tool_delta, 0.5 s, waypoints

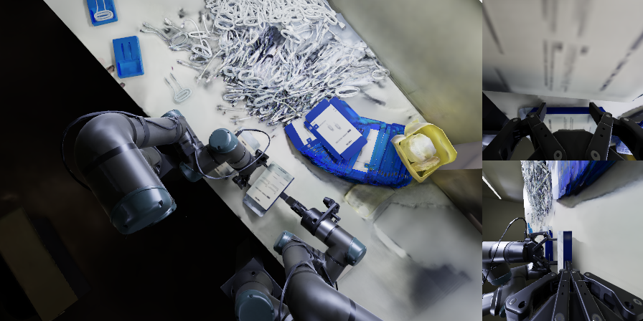R 152 1230 -70, -63 55 55, 42 84 -35, 0. L 63 1275 2, 38 87 -32, 64 0 76, 88. Camera 1283, 0 100 5, 100 0 0

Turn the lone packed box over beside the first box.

R500503502502499500540 L499500500500500500500
